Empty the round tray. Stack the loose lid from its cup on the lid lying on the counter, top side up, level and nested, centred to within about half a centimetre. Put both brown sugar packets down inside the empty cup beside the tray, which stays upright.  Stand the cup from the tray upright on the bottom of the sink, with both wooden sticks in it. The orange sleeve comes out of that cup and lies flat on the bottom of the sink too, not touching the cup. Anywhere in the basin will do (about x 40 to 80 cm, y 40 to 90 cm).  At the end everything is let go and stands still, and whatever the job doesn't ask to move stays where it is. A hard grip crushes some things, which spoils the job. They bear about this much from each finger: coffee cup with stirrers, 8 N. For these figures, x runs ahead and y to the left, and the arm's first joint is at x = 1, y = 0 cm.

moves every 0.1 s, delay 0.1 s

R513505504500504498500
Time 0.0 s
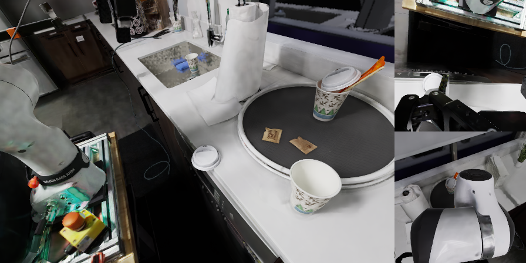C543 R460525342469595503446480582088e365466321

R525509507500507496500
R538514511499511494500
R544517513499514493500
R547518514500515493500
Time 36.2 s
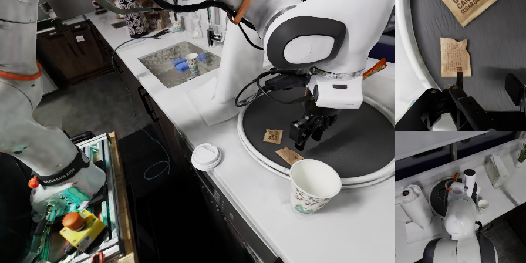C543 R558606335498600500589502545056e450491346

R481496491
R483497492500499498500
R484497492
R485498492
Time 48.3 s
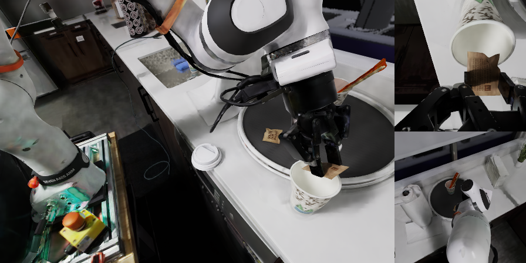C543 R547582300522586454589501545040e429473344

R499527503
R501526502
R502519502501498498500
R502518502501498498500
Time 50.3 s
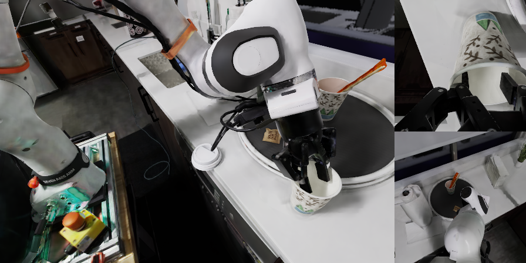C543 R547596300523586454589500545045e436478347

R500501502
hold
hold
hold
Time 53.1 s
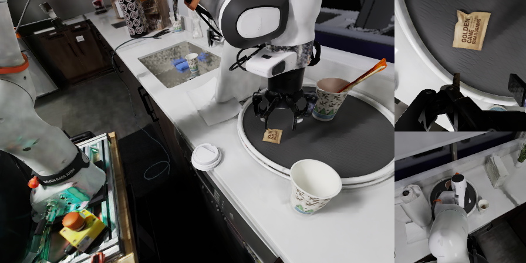C543 R542598345501600491595496470064e435478351

R504514520505510501500
R504513518505509500500
R504512517505508500500
R504510515504507500500
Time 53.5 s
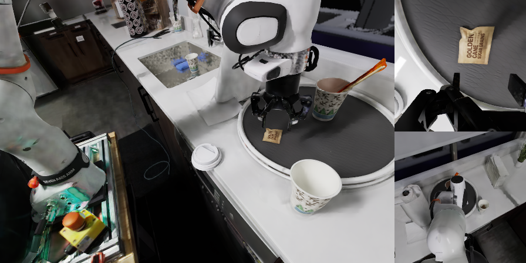C543 R542601349500600495593498463064e437480353

R504509514504507500500
R504509513504506500500
R504509514504506500500
R504508512503506500500
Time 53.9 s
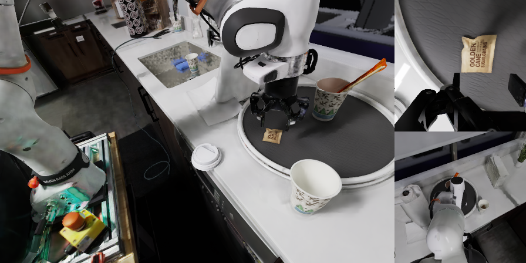C543 R542603352500600497591499458064e437481353

R504507510502505500500
R504505508502503500500
R504504507502503500500
R504503507502502500500
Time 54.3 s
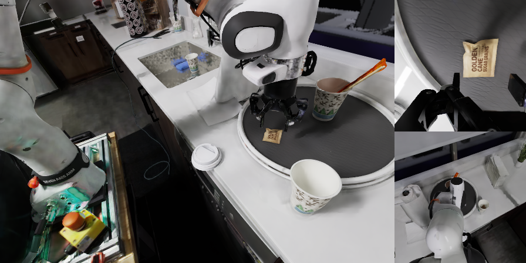C543 R542604353500600498590499456064e438481354

R504503506
R504502505
R503502503
R502501502
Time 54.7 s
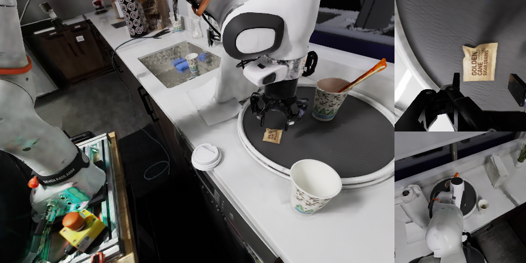C543 R543605354500600500589500455064e438482354

hold
hold
hold
hold
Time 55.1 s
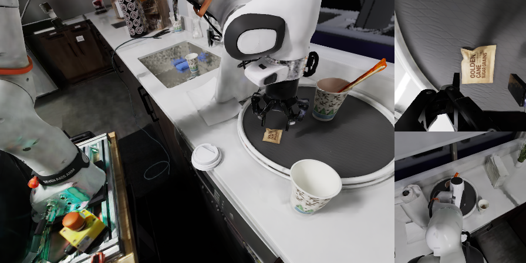C543 R543605354500600500589500455064e439482354

R498499500
R498499500
R498499500
R498499500
R498499500
R498499500
R498499500
R498499500
R498499500
R498499500
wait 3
R499507502
R499514504500498500500
R499515504
R500518503
R501520502
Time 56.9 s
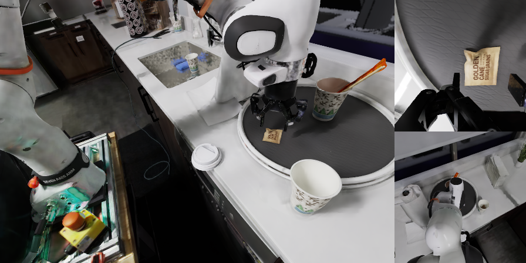C543 R542607355499600500589501455063e439483355

R503520501
R504519500500498498500
R505518500500497497500
R506517499500498497500
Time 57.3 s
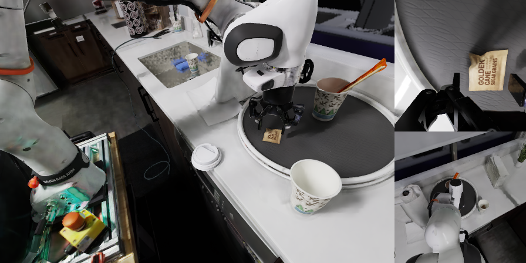C543 R541611356498600500589502455063e441484356

R506517499500498497500
R505516499500498498500
R505514499500498498500
R506511499500498497500
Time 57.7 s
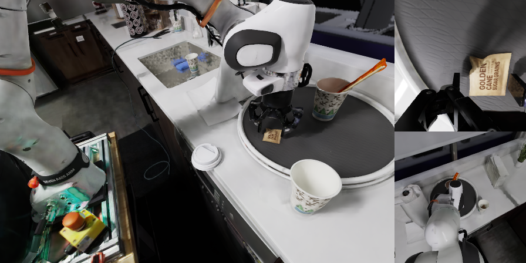C543 R541613356498600500590502456063e442485356

R507508498501498497500
R507507498501499497500
R506507498501499497494
R506506498500499497494
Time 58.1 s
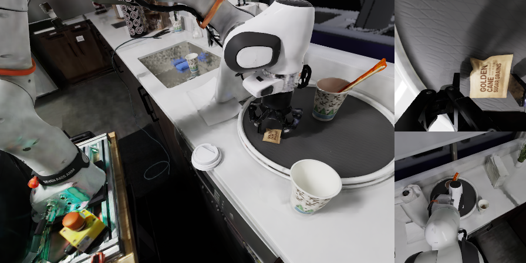C543 R541614356498600500590502456063e442486357

R504506498500499498490
R502505498500499499494
R500502499500499500489
R499498500500500500494
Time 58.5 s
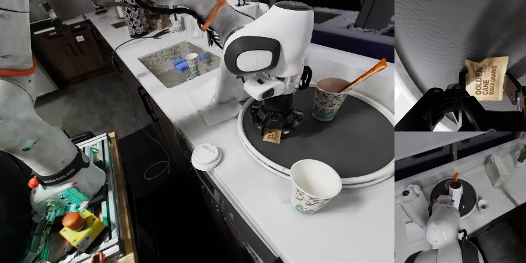C543 R543615356500600500590500457051e443486357

R498498500
R498498500
R498499500
R498499500
R498499500
R498499500
R498499500
R498499500
R498499500
R498499500
R498499500
R498499500
R498499500
R498499500
R498499500
hold
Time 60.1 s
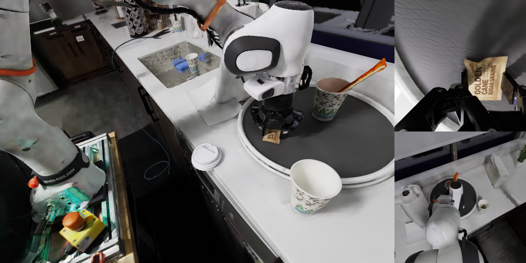C543 R543615356500600500590500457046e443486356

hold
hold
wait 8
R501485500
R501471500
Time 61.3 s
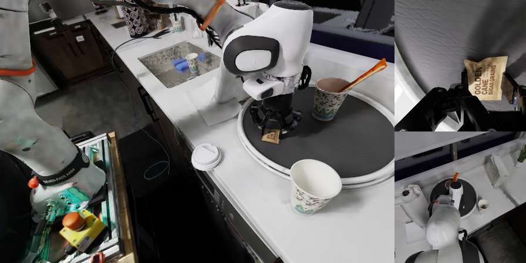C543 R542615356500600500590500456046e442485356

R501455491498497501500
R499444482495495502500
R499443463490491503500
R500447448485487504500
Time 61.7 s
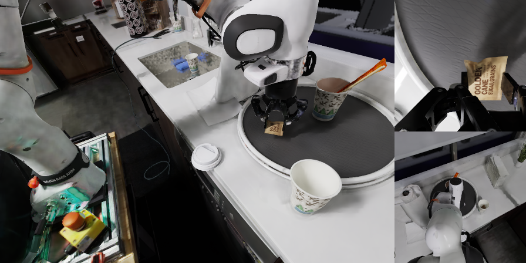C543 R543603353501600497592498460046e438482354

R501459445484486505500
R502470448485485505500
R503476453486486505500
R503485468490489504500
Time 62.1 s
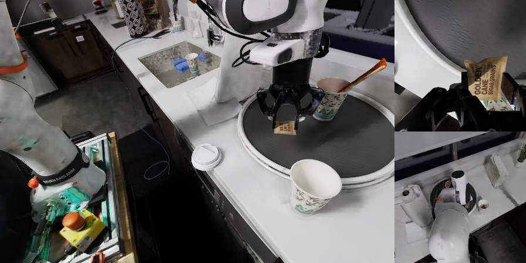C543 R543590337500598483596495471046e434477351

R503486468490489504500
R504485464488487505500
R504483459487487505500
R504484455486486505500
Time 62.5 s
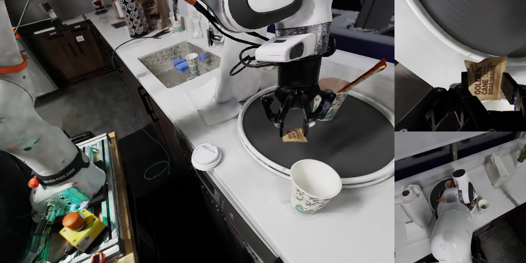C543 R544587327501596472598494482046e434477350

R504486455486486505500
R504488459487487505500
R503491469490489504500
R504494474492491504500
